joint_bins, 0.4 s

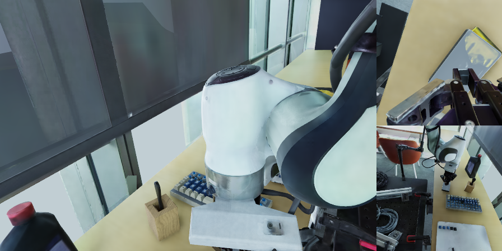R joints 32 36 -1 -122 2 158 95, 474 290 45, -1 0 -100, 90 43 -1, 16. Camera 352 557 450, 56 -72 -41, -81 -57 -9

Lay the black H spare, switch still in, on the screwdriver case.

128 128 128 128 128 128 128 0
